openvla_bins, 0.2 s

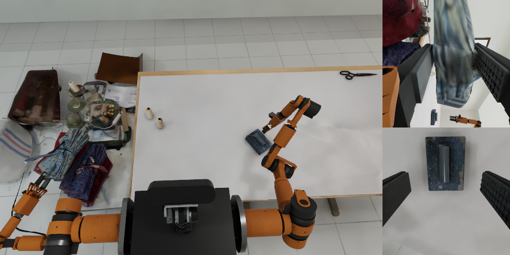R 430 7 1299, -8 37 93, 83 -49 27, 71. L -719 242 1169, 36 -81 47, 2 -50 -87, 42. Camera 1359, 1 -48 -88

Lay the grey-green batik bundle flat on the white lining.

128 128 128 128 128 128 255 129 124 120 130 130 127 0
